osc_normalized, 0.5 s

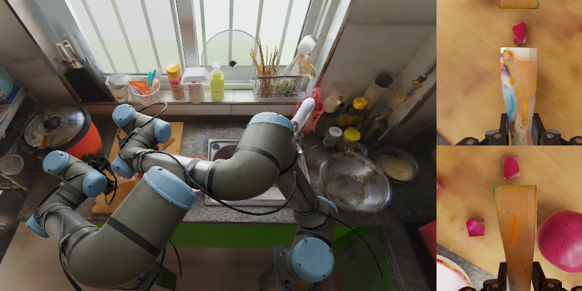R 433 258 274, 11 -10 -99, 80 59 3, 28. L 294 430 245, 19 -18 -96, -76 -65 -3, 25. Camera -132 -39 1187, 56 2 -83, 2 -100 -2

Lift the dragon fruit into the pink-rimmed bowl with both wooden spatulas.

[-0.017, -0.034, -0.082, 0.048, 0.028, -0.069, 1.00, 0.026, -0.001, -0.067, -0.002, 0.000, -0.072, 0.99]
